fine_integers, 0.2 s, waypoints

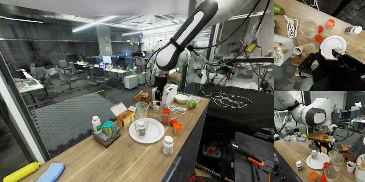R 591 -97 176, 2 1 -100, -33 94 0, 45. Camera 286 427 488, 64 -68 -37, -74 -67 -4
59117,-9662,17622,-5178,30748,46,4507

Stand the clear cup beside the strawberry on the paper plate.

55588,-16293,16552,-6521,30632,98,4469
